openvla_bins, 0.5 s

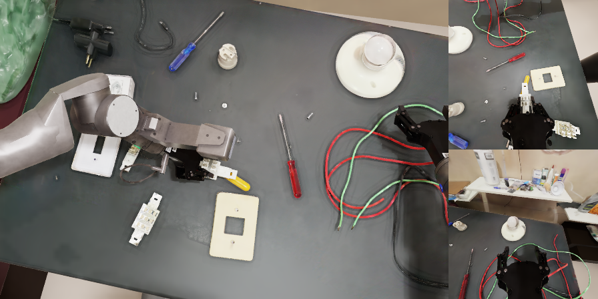R 342 -63 874, -2 -63 78, 100 -1 1, 70. L -28 29 937, 55 34 76, -26 94 -23, 26. Camera 986, 0 -24 -97

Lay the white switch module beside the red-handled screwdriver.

128 128 128 128 128 128 255 178 113 131 128 128 128 45
